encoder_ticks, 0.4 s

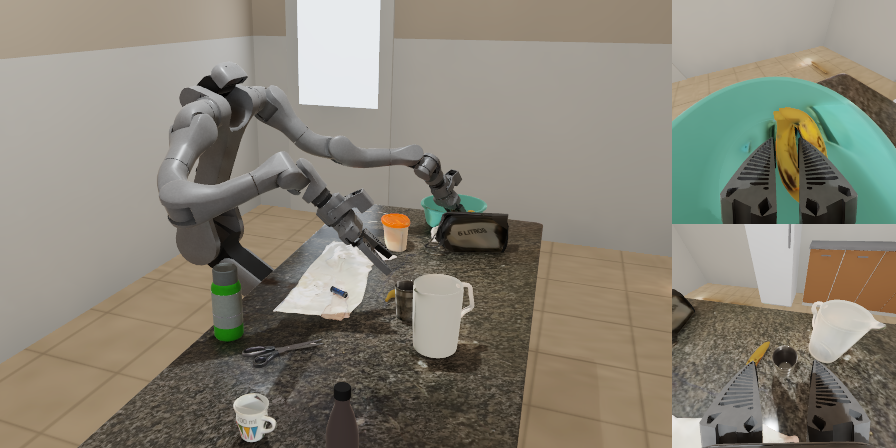R joints -51 -61 -19 -127 104 -53 -52, 580 -195 166, 69 17 -71, 24 -97 0, 99. L joints 24 10 -32 -47 -15 40 44, 655 634 27, 31 58 -75, 88 -47 0, 42. Camera 970 -1665 829, -32 88 -34, 94 34 0
1463,1357,1832,604,3231,1443,1461,99,2325,2158,1683,1515,1873,2507,2545,42

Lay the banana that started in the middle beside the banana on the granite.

1463,1357,1832,604,3231,1443,1461,100,2305,2177,1687,1574,1881,2474,2529,43
